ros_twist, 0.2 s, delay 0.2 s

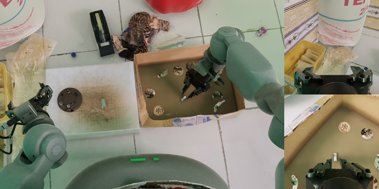R 439 -135 24, -29 30 -91, 71 71 0, 21. L 385 369 230, 60 43 -67, 59 -81 0, 96. Camera 114 15 1253, 26 1 -97, 2 -100 0

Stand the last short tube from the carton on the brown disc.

right_twist: {linear: {x: -0.001, y: 0.001, z: -0.005}, angular: {x: 0.00, y: -0.01, z: 0.03}}
right_gripper: {position: 0.000}
left_twist: {linear: {x: 0.000, y: 0.000, z: 0.000}, angular: {x: 0.00, y: 0.00, z: 0.00}}
left_gripper: {position: 0.096}
